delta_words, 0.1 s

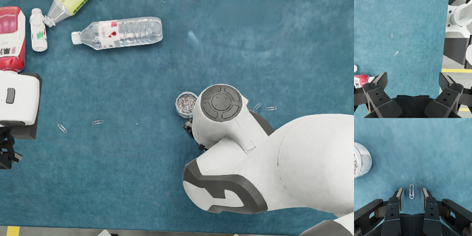R 76 990 213, 1 100 -1, 84 -1 -54, 30. L -274 708 178, 1 100 -1, -2 -1 -100, 85. Camera 1013, 0 96 27, 100 0 0

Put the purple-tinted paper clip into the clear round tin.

R left 2 down 4 tipaway 0 open 1
